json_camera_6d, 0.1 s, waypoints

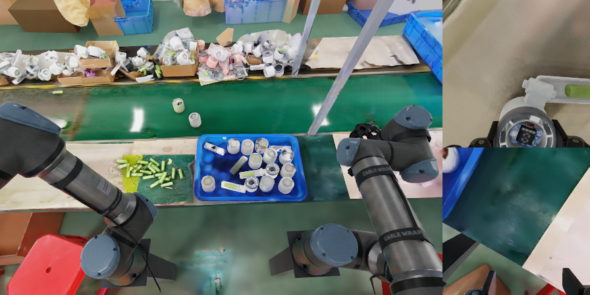R 509 80 875, 2 51 86, 84 -48 27, 71. L -791 87 1053, 2 51 86, 69 61 -39, 58. Camera 975, -2 -51 -86
{"right": {"position": [0.509, 0.080, 0.875], "rotation": [-0.545, -0.715, 0.438, 0.838, -0.476, 0.267], "gripper": 0.071}, "left": {"position": [-0.791, 0.087, 1.053], "rotation": [0.723, -0.601, 0.340, 0.690, 0.612, -0.386], "gripper": 0.058}}

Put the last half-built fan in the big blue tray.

{"right": {"position": [0.510, 0.081, 0.875], "rotation": [-0.546, -0.714, 0.438, 0.837, -0.476, 0.268], "gripper": 0.071}, "left": {"position": [-0.791, 0.086, 1.051], "rotation": [0.722, -0.603, 0.340, 0.691, 0.611, -0.385], "gripper": 0.039}}
